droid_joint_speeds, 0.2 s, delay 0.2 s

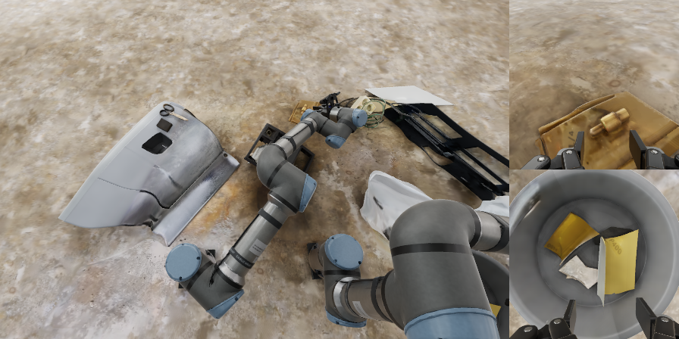R joints -188 -92 -103 -74 90 -54, -197 -733 231, 0 0 -100, -69 -73 0, 64. L joints -133 -165 -32 -54 143 -66, 743 -312 66, 69 45 -57, 55 -84 0, 50. Camera -118 36 1047, 47 -3 -88, -6 -100 0

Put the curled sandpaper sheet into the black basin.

done
